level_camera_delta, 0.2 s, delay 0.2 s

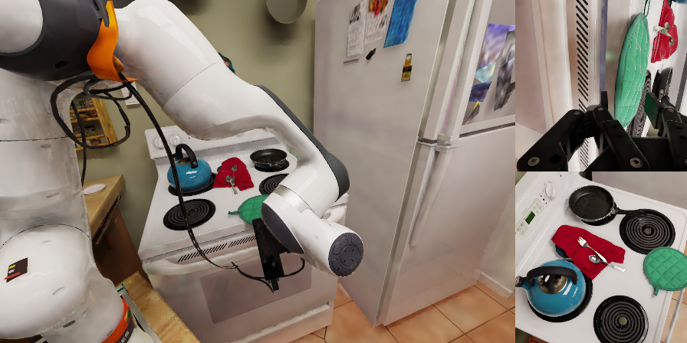R 23 428 521, -27 47 84, -14 -88 45, 44. Camera 462, -4 43 90, 100 9 0

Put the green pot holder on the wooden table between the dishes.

R494506521500500500499
